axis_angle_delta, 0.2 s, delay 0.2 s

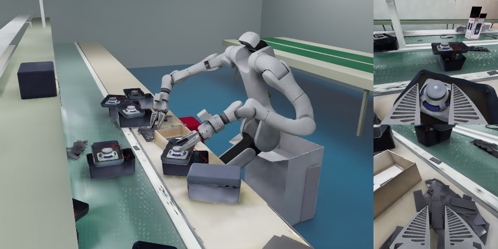R 404 -455 50, 44 50 -75, 75 -66 0, 35. L 428 114 152, 85 -15 -50, -18 -98 0, 73. Camera 978 1680 869, -33 -88 -34, -94 35 0

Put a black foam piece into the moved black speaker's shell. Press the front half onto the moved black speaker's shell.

right position: 0.3 0.1 0.1; rotation: -0.01 -0.74 -0.68 0.7; gripper: 2.7
left position: 0.9 -0.2 -0.7; rotation: -0.82 -0.57 0.09 0.3; gripper: 7.5
